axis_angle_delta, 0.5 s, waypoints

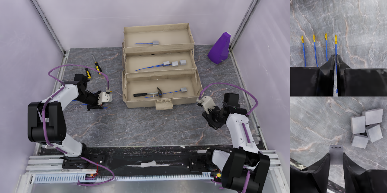R 197 -325 60, 36 23 -90, 70 -71 10, 24. L 277 245 59, 9 -58 -81, -100 -5 -8, 1. Camera -166 -18 943, 50 3 -86, 2 -100 -2

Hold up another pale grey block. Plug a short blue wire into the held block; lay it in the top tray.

right position: 1.6 7.3 4.8; rotation: -0.06 -0.35 0.93 33.6; gripper: 0.0
left position: -5.6 -9.7 2.5; rotation: -0.32 0.48 0.82 24.0; gripper: 0.0
